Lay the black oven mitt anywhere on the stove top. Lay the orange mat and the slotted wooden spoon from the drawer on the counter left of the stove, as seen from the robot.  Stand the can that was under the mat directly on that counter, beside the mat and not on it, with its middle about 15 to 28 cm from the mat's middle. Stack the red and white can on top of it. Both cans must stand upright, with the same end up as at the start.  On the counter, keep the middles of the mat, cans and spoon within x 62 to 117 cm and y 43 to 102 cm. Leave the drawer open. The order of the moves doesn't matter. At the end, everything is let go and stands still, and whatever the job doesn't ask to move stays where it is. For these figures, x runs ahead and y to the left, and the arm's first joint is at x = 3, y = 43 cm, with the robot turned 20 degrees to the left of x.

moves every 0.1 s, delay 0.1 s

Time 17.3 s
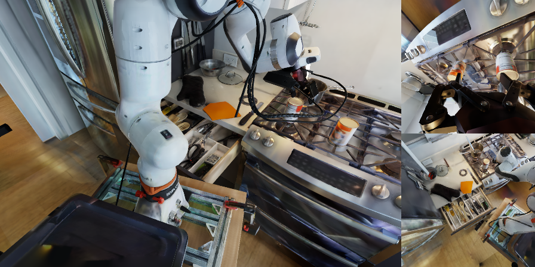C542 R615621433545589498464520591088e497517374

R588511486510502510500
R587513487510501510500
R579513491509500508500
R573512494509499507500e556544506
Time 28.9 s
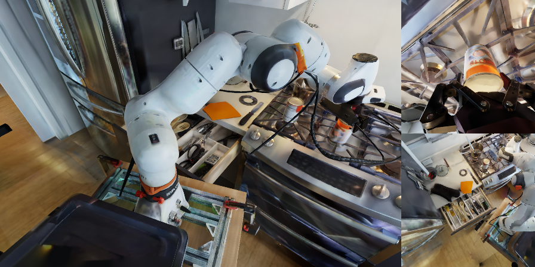C542 R664651429532594511464501593080e536555383

R498498500501500501460
R498498499501500501460
R498498499501500501460
R498498500
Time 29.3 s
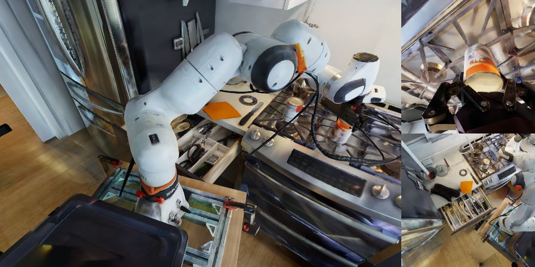C542 R664651429532594511465501594075e537555383

R498498500
R498498500
R498498500
R498488500
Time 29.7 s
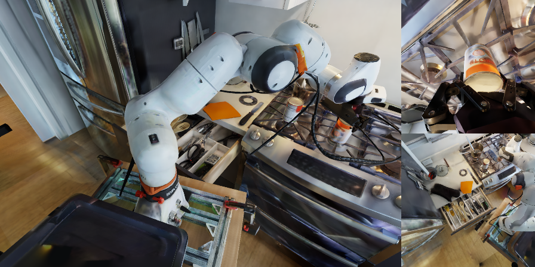C542 R664651429531594512465500594075e537555383

R498479500
R497462501
R496446502
R491430504
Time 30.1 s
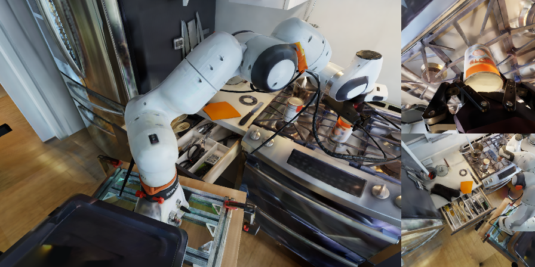C542 R664646429530595512465499594075e535553382

R486422505
R483425505
R481433504
R483448503
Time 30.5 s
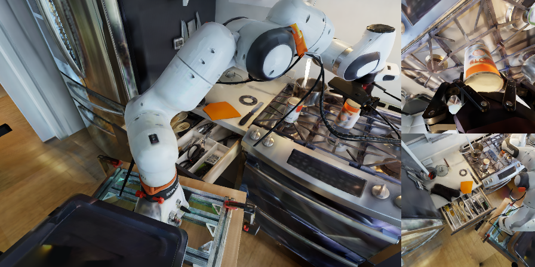C542 R662627431530594513464499593075e532546381

R484462501
R488478499
R491488498
R494494497
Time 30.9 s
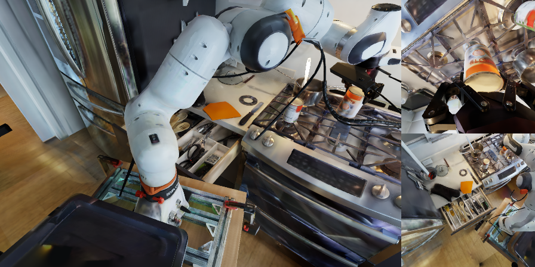C542 R659616432530594513464498593075e528540380

R495495498
R496494498
R498494498
R500495497
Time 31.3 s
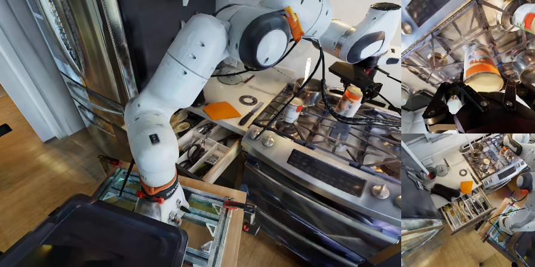C542 R657616432529595513464498593075e527539380

R502498498
R503500498
R503501500
R503501501
